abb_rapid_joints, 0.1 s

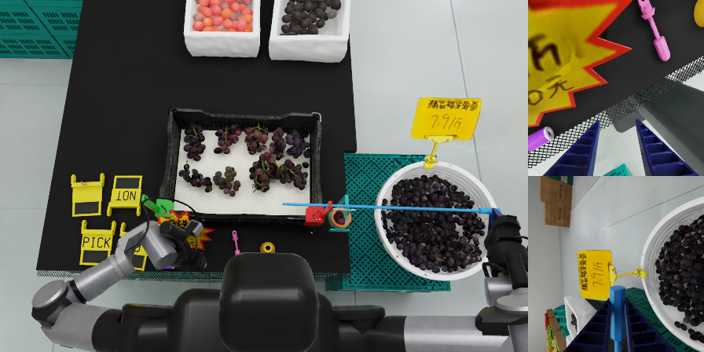R joints -16 -124 78 -99 -96 -34 19, 311 -671 315, 76 -34 -56, -59 0 -81, 17. L joints -12 62 -37 -127 60 72 61, 185 184 82, -5 -30 -95, -35 -89 30, 43. Camera 79 -8 1394, 29 -1 -96, 1 -100 2
T_ROB_R: MoveAbsJ [-16.0,-124.5,78.4,-98.6,-95.5,-33.9,19.1], vmax, fine, tool0;
T_ROB_R: g_MoveTo 16.8;
T_ROB_L: MoveAbsJ [-11.6,62.4,-37.4,-126.5,60.2,72.0,60.8], vmax, fine, tool0;
T_ROB_L: g_MoveTo 42.9;

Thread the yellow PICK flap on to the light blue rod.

T_ROB_R: MoveAbsJ [-17.2,-129.7,74.6,-107.8,-101.8,-25.2,12.5], vmax, fine, tool0;
T_ROB_R: g_MoveTo 0.0;
T_ROB_L: MoveAbsJ [-3.6,67.2,-31.8,-126.9,61.4,68.1,51.7], vmax, fine, tool0;
T_ROB_L: g_MoveTo 38.2;
